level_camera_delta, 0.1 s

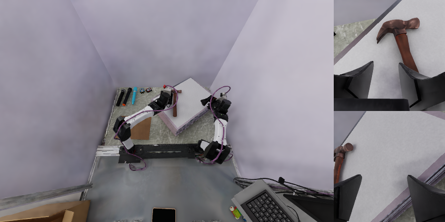R 357 725 520, -18 33 93, 85 52 -2, 87. L 31 722 562, 30 34 89, 95 -6 -29, 47. Camera 977, 2 86 51, 100 -3 0

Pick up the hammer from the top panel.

R500500500500500500500 L550498519505471494501
